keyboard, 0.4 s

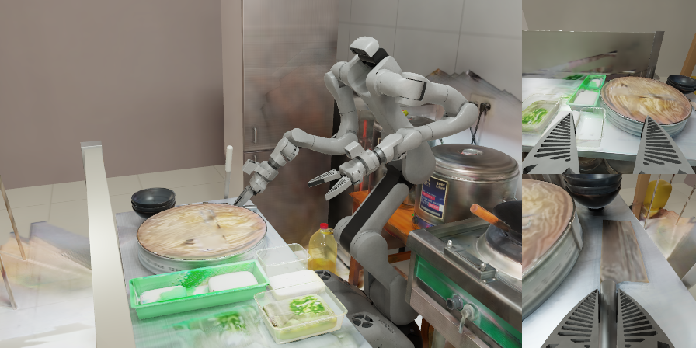R -108 853 1930, -65 76 -7, -10 0 99, 28. L 205 638 1581, -86 39 -34, -36 1 93, 119. Camera 880, 0 34 94, 100 0 0

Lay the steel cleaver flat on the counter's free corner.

R> a4 f5 s1 l1 x28
